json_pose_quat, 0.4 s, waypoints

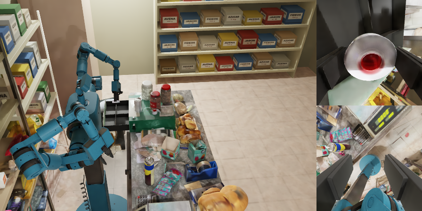R 183 -494 459, 28 1 -96, -67 -72 -20, 43. L 178 495 139, -4 -65 -76, -20 -74 64, 62. Camera 341 -1552 1530, 8 81 -58, 100 -9 0
{"right": {"position": [0.183, -0.494, 0.459], "rotation": [0.056, -0.918, 0.370, -0.128], "gripper": 0.043}, "left": {"position": [0.178, 0.495, 0.139], "rotation": [0.346, 0.933, -0.101, 0.016], "gripper": 0.062}}

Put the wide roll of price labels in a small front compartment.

{"right": {"gripper": 0.042}, "left": {"position": [0.141, 0.499, 0.115], "rotation": [0.273, 0.954, 0.035, -0.121], "gripper": 0.055}}
